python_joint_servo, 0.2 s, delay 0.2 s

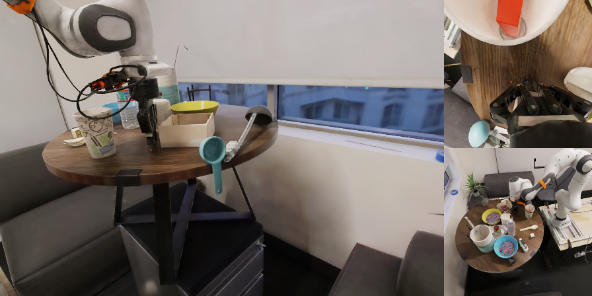R joints 16 -11 -23 -137 -5 126 45, 464 -64 18, -1 0 -100, 74 67 -1, 26. Camera 95 -598 223, 73 57 -37, 60 -80 -6
arm.servo_j([0.271, -0.184, -0.399, -2.389, -0.095, 2.207, 0.792])
arm.gripper.move(0.026)

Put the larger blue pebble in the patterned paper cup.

arm.servo_j([0.268, -0.174, -0.405, -2.407, -0.087, 2.236, 0.781])
